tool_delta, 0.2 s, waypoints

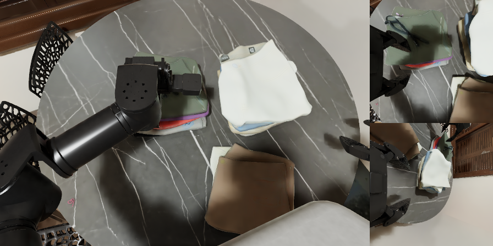R 474 639 276, -41 59 70, 87 1 50, 92. L -87 687 351, 1 100 9, -2 9 -100, 73. Camera 844, 0 91 42, 100 0 0

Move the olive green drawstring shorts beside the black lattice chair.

L494496503501499498479
